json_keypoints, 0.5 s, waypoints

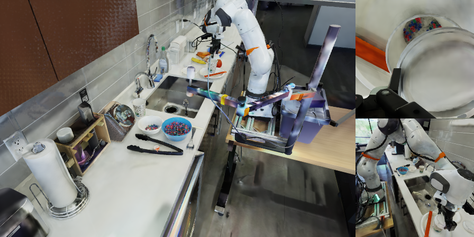R 394 -476 154, 1 -1 -100, -21 -98 0, 83. Camera -17 1316 868, 31 -74 -60, -92 -38 0
{"arm": {"points": [392.3, -475.4, 274.2, 404.9, -426.1, 154.0, 383.2, -526.3, 154.4]}}

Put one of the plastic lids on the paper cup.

{"arm": {"points": [401.8, -464.1, 258.4, 414.8, -414.7, 138.3, 392.4, -515.0, 138.6]}}
